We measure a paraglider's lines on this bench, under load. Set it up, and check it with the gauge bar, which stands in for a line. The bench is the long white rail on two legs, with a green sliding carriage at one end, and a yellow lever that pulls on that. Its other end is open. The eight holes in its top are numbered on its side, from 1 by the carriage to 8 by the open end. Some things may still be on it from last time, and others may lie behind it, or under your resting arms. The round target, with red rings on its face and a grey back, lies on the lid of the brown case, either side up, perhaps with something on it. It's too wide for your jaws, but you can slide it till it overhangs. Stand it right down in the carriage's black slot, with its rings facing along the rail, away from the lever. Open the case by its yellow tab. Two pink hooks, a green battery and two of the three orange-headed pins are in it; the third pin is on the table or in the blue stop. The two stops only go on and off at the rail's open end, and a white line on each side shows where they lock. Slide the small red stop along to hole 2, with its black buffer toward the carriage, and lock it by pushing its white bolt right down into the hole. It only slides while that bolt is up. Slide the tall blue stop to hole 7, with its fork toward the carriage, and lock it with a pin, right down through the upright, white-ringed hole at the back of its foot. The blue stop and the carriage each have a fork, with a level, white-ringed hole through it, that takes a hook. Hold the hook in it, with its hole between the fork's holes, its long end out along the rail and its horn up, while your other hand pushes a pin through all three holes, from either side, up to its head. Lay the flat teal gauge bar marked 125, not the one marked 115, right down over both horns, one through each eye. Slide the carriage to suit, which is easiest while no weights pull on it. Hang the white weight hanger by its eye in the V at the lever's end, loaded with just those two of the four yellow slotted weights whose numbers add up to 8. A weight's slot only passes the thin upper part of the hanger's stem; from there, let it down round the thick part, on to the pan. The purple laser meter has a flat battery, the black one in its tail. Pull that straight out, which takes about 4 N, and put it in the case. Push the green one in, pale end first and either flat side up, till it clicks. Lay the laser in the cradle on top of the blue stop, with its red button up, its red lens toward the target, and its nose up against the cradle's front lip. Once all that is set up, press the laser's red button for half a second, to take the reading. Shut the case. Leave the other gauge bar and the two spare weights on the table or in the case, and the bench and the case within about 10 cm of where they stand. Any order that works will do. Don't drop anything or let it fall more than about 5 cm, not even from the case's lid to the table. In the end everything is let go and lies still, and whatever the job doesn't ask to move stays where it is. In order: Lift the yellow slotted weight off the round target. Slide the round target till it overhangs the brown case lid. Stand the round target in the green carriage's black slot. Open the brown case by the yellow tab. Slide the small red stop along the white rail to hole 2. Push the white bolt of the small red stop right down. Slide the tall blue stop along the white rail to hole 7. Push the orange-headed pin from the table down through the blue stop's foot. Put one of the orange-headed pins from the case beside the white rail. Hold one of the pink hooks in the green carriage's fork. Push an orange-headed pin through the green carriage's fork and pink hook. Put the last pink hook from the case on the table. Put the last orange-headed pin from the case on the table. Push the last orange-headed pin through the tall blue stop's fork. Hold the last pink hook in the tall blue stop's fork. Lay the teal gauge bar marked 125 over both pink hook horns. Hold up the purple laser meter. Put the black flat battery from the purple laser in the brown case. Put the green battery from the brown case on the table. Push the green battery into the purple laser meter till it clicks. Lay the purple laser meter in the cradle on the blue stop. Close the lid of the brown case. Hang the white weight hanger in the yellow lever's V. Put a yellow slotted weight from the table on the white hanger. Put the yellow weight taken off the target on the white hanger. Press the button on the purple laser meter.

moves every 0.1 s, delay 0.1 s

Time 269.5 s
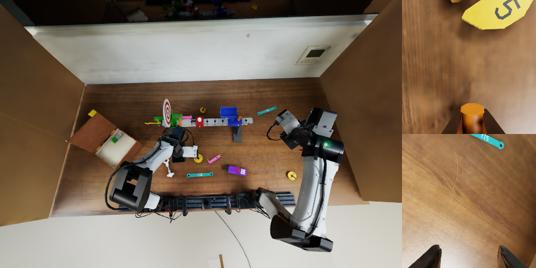C570 R587662310516585550574456551038 L470726299518598499503499400013

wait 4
L499503500
L499506500
L499507500
L498510498
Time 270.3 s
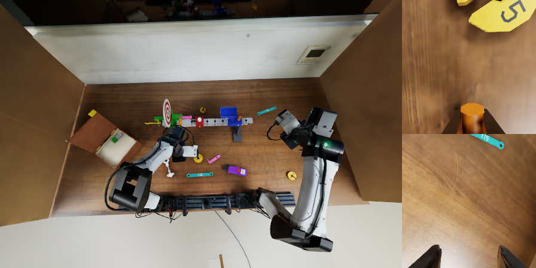C570 R587662310516585550574456551038 L471725301519598502503501400013

L496513496
L495514494
L495517491496500501490
L495520489495500501490
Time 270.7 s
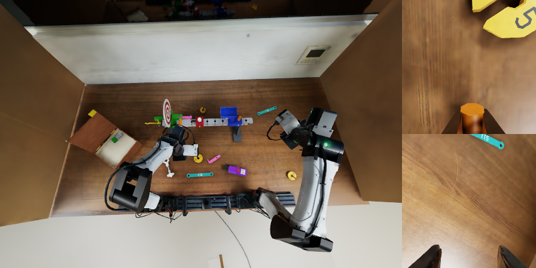C570 R587662310516585550574456551038 L472725303520598505503505400013

L494521486494500502490
L493521484493500502490
L494518484493500502490
L494517485493500502490
